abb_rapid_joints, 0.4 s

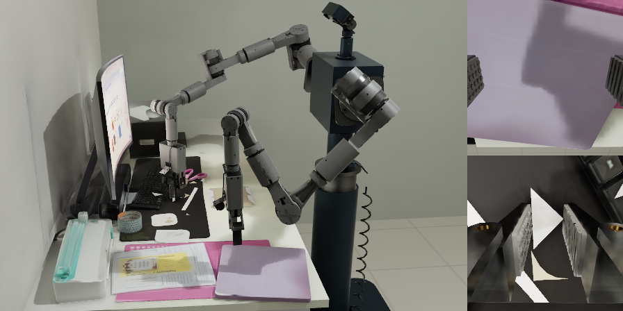R joints -14 92 28 -32 72 79 -1, 534 -82 23, 0 0 -100, 69 -72 0, 23. L joints 44 93 -100 -107 -22 150 -29, 367 435 123, -4 0 -100, 2 -100 0, 81. Camera 512 1774 851, -10 -93 -34, -99 10 0
T_ROB_R: MoveAbsJ [-14.4,92.4,28.0,-32.1,71.9,79.1,-1.3], vmax, fine, tool0;
T_ROB_R: g_MoveTo 23.4;
T_ROB_L: MoveAbsJ [43.6,92.7,-99.5,-106.9,-21.7,150.4,-28.6], vmax, fine, tool0;
T_ROB_L: g_MoveTo 80.6;

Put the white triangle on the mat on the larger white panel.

T_ROB_R: MoveAbsJ [-10.1,88.4,28.5,-38.2,74.3,84.8,1.6], vmax, fine, tool0;
T_ROB_R: g_MoveTo 23.6;
